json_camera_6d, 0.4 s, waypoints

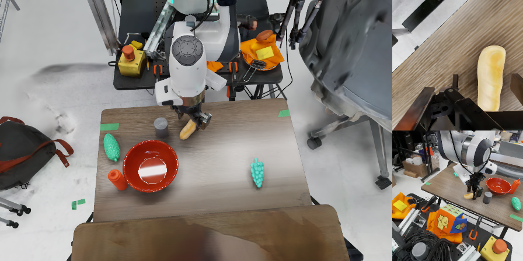R -20 -28 950, -1 43 90, 81 54 -25, 66. Camera 862, 0 -45 -89
{"arm": {"position": [-0.020, -0.028, 0.950], "rotation": [0.592, -0.727, 0.349, 0.806, 0.536, -0.250], "gripper": 0.066}}

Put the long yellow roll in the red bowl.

{"arm": {"position": [-0.019, -0.015, 0.952], "rotation": [0.598, -0.719, 0.354, 0.802, 0.534, -0.269], "gripper": 0.067}}
